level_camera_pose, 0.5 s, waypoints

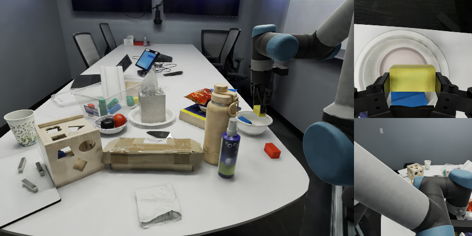R 341 319 795, 14 99 2, 11 0 -99, 52. Camera 437, 1 43 90, 100 -2 0
R585580449514599502511500401052

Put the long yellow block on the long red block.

R586583425514599502514500401012
